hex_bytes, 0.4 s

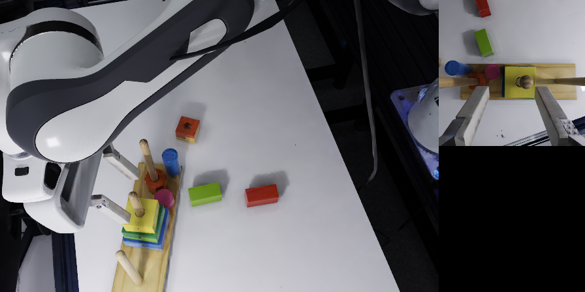R -147 664 283, 39 92 -3, -10 1 -99, 60. Camera 815, 0 87 49, 100 0 0

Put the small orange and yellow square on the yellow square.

72A5928447D480485A381
